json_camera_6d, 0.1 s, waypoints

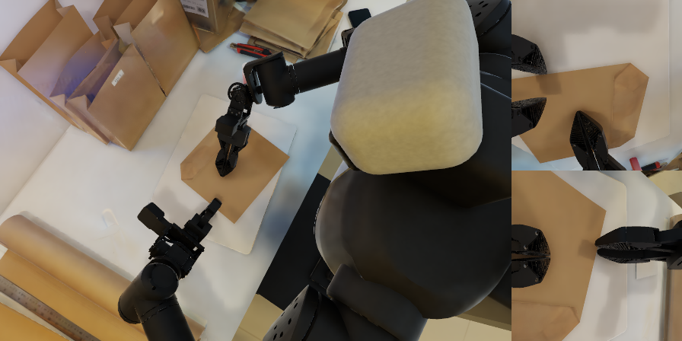R -99 8 969, -28 83 48, -93 -37 9, 0. L -123 100 934, 25 -41 88, 61 -64 -47, 30. Camera 949, 0 -28 -96
{"right": {"position": [-0.099, 0.008, 0.969], "rotation": [-0.253, 0.416, -0.873, -0.926, -0.365, 0.094], "gripper": 0.000}, "left": {"position": [-0.123, 0.100, 0.934], "rotation": [-0.752, -0.653, -0.086, 0.609, -0.638, -0.471], "gripper": 0.030}}

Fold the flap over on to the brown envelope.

{"right": {"position": [-0.095, 0.008, 0.978], "rotation": [-0.273, 0.428, -0.862, -0.923, -0.369, 0.110], "gripper": 0.000}, "left": {"position": [-0.108, 0.085, 0.917], "rotation": [-0.752, -0.654, -0.079, 0.602, -0.633, -0.486], "gripper": 0.030}}
